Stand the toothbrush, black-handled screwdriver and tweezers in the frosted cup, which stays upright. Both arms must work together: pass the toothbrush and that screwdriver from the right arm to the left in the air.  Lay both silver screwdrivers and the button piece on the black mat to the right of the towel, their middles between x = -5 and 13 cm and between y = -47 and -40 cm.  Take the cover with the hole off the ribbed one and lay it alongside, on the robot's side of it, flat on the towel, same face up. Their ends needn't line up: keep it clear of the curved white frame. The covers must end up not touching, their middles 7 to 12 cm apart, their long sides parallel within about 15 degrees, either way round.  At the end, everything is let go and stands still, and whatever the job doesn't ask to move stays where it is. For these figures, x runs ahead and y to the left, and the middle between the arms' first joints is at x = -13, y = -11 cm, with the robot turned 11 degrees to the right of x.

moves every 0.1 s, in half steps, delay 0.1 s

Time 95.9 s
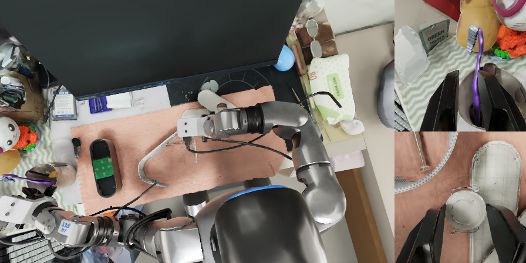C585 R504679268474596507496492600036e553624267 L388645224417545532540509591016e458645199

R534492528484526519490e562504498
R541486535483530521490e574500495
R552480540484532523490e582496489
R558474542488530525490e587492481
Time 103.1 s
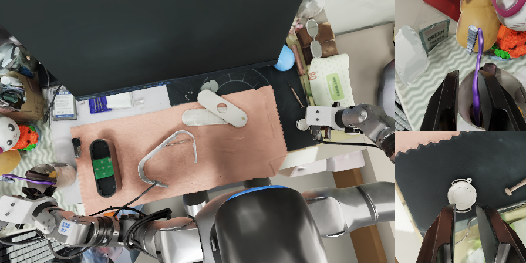C585 R587673271474597502508500600018e601597237 L388645224417545532540509591016e458645199

hold
hold
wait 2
R497502502501504502500e500502500
R485506513505510507500e503510501
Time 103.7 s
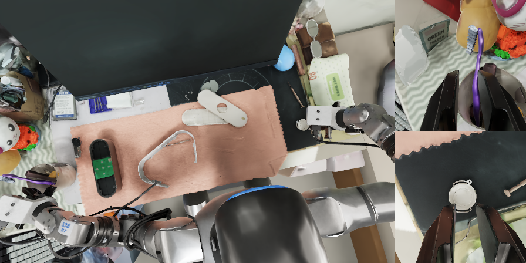C585 R587672270473596502509501600018e601597237 L388645224417545532540509591016e458645199

R470512528509518513500e507524503
R451516546514524520500e508538504
R436516559516532523500e505548511
R423518561512536528500e502558518
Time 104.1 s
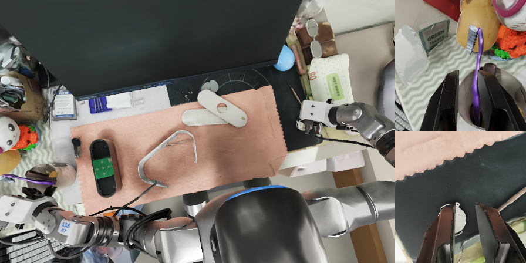C585 R578674278463592514522494597018e602603238 L388645224417545532540509591016e458645199

R407522555506538530500e495566525
R386518549500534532500e485572535
R369512539493530529500e473572543
R355506522488520528500e460570552
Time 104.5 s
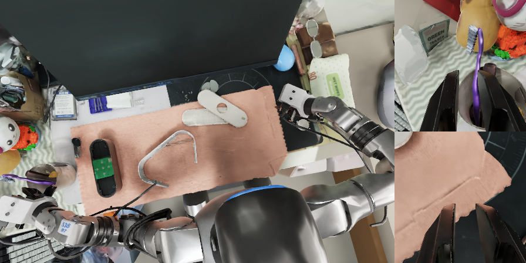C585 R557677288448582525543499590018e598615244 L388645224417545532540509591016e458645199

R344498503481510522500e445562557
R337488481480496516500e431552562
R337480457480484509500e418542564
R346472436483472500500e411528561
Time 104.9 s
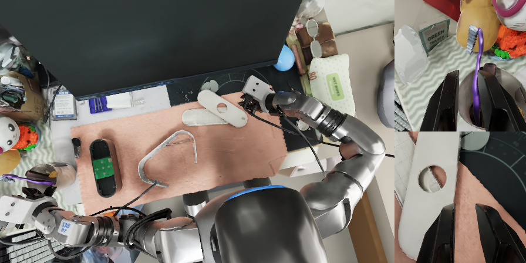C585 R526675287437576517542515589018e587625254 L388645224417545532540509591016e458645199

R361466418488462494500e405516556
R385462407494456487500e404504547
R410462404501452484500e407496537
R432466408508452483500e413488529
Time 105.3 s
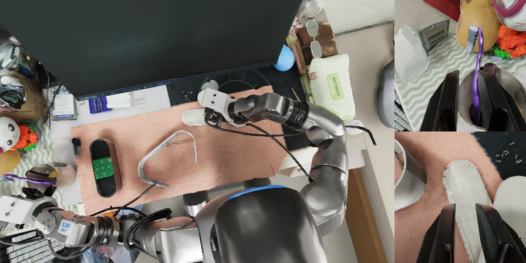C585 R503668272439579498520518596018e570628263 L388645224417545532540509591016e458645199

R450470420510454483500e422484520
R466476433511460485500e434484514
R482482452514468488500e450486508
R491488470512480492500e469490504
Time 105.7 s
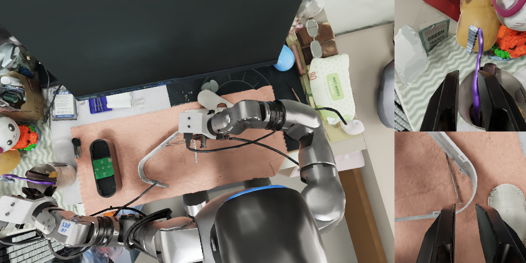C585 R496664260448585489498512599018e559626266 L388645224417545532540509591016e458645199

R494490485508488497500e483492504
R494492492504492499500
R495494496503494501500
R495494496
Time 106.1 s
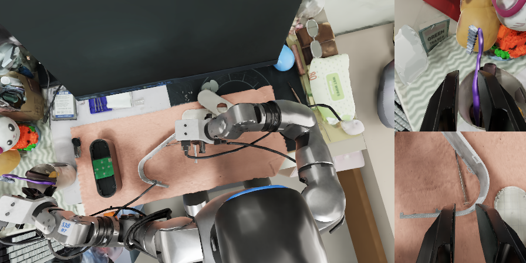C585 R496664258450586488494511599018e556625266 L388645224417545532540509591016e458645199

R494494499
R493492500
R494494499
hold
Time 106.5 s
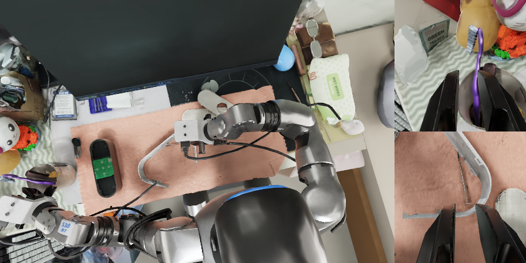C585 R495663258450586488493510599018e556625267 L388645224417545532540509591016e458645199

hold
R496502498e496500501
R485514493506498498500e486498500
R472530488514498495500e471494500
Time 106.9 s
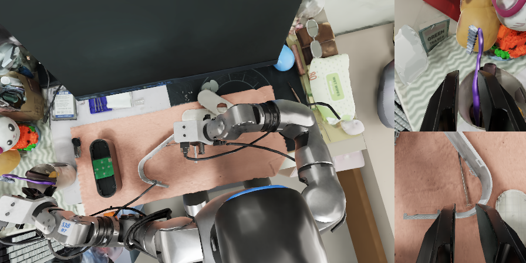C585 R495663258450586488492509599018e555625267 L388645224417545532540509591016e458645199

R467544487520498494500e460490498
R469556487523500491500e456490496
R478560496528502491500e457488493
R485556503530504491500e459488494
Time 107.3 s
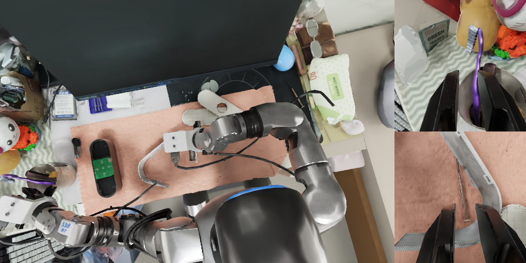C585 R488671256454589502490493599018e547623266 L388645224417545532540509591016e458645199

R495548511527506493500e468490493
R500534510518506495500e479496495
R501518509508504497500e491500497
R501506504
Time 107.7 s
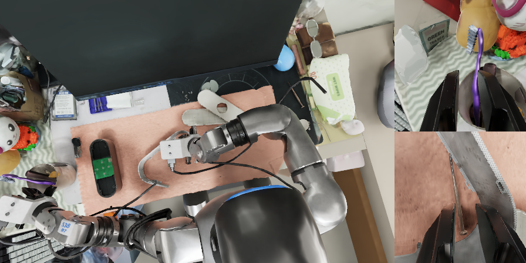C585 R487678257457589514491480598018e542621265 L388645224417545532540509591016e458645199

R501502504
hold
hold
hold
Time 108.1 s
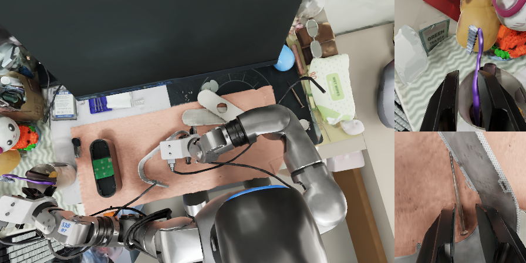C585 R487678257457589514491480598018e542621265 L388645224417545532540509591016e458645199

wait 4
R499500498e499502498
R495502496499492498500e496500498
R491506494498484497500e492500496
R488508494497476495500e489500495
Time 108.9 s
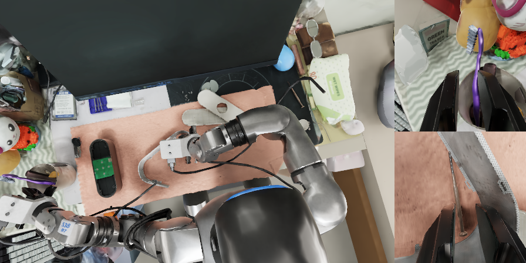C585 R487679256457590511487482597018e541621265 L388645224417545532540509591016e458645199

R488508496498474494500e487498495
R493508500500474490500e484498494
R497508502501474487500e484498494
R503508505500478486500e487498495
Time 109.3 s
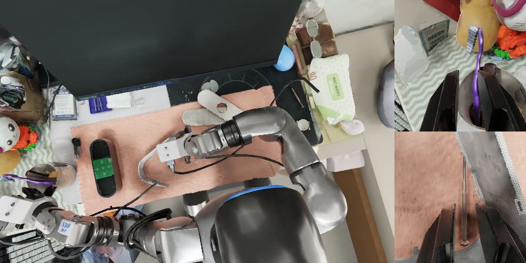C585 R485681255462592503470485594018e539621264 L388645224417545532540509591016e458645199

R503504508501484487500e489498495
R502500506502490492500e492498496
R499498503501494497500e496498498
R497496502
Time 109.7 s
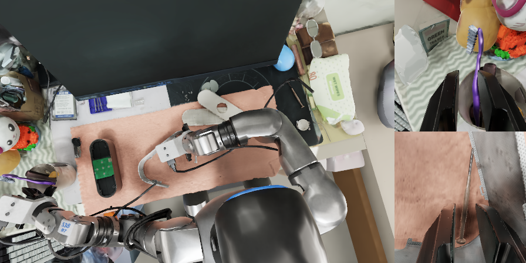C585 R486682256467594500463487592018e538621263 L388645224417545532540509591016e458645199

R496496501
R497496502
hold
hold
